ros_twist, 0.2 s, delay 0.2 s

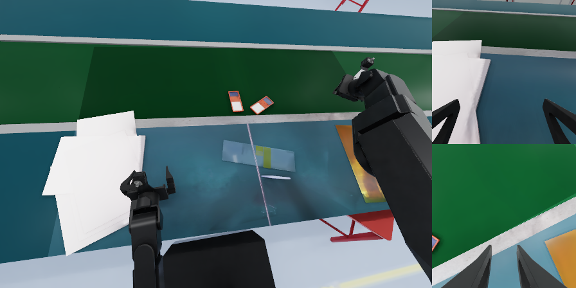R 671 -515 168, 48 -22 -85, -47 -88 -4, 31. L 450 233 81, 93 2 -36, 3 -100 2, 99. Camera 272 111 647, 41 -17 -90, -15 -98 12

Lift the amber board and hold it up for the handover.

right_twist: {linear: {x: 0.004, y: 0.002, z: -0.002}, angular: {x: 0.00, y: 0.00, z: 0.00}}
right_gripper: {position: 0.030}
left_twist: {linear: {x: 0.000, y: 0.000, z: 0.000}, angular: {x: 0.00, y: 0.00, z: 0.00}}
left_gripper: {position: 0.099}
